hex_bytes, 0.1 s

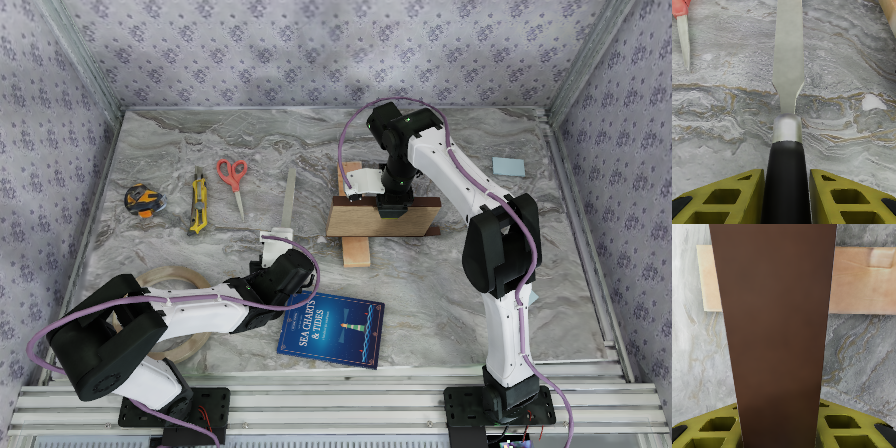R 103 844 519, -12 99 -1, -7 0 100, 22. L -114 907 429, 2 63 78, 100 2 -4, 20. Camera 971, 0 87 49, 100 0 0

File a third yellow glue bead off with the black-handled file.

800800800800800800FFF800800800800800800FFF
